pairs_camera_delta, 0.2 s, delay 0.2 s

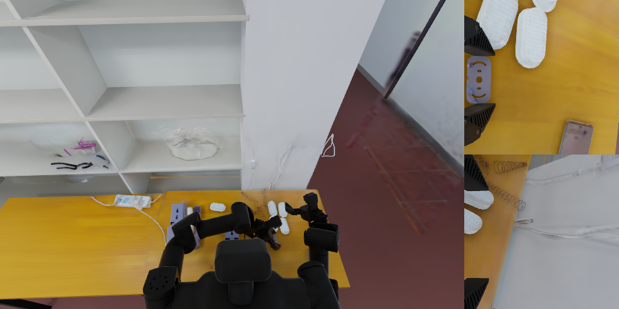R 343 255 1168, -26 -20 94, 94 -25 21, 108. L 240 466 1143, 53 50 69, 21 71 -67, 66. Camera 1170, -1 -68 -73

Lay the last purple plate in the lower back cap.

L: position x=-2 y=-15 z=-16 rotation rx=+0.1 ry=-0.1 rz=+0.0 grip=-41
